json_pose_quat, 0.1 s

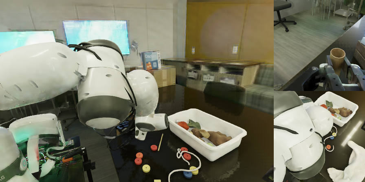R 425 332 79, -56 75 -33, 80 60 1, 24. Camera 261 -432 555, 36 88 -30, 92 -40 -7
{"arm": {"position": [0.425, 0.332, 0.079], "rotation": [0.515, -0.363, -0.732, -0.261], "gripper": 0.024}}

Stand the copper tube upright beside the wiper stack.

{"arm": {"position": [0.437, 0.331, 0.068], "rotation": [0.510, -0.378, -0.726, -0.266], "gripper": 0.000}}
